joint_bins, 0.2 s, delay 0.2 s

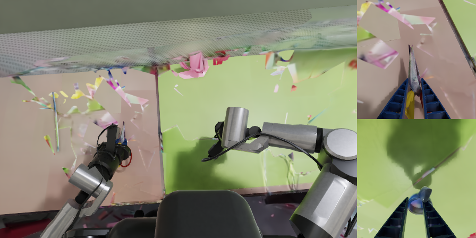R joints -81 -60 89 -113 112 -73 29, 360 -180 62, 14 -11 -98, 64 77 0, 25. L joints 12 46 -14 -135 -162 -60 -120, 340 258 50, 65 -9 -76, -14 -99 -1, 23. Camera 152 0 1023, 28 2 -96, 0 -100 -2

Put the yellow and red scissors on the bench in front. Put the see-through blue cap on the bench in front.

129 133 138 119 139 130 146 0 130 130 110 121 128 134 148 0
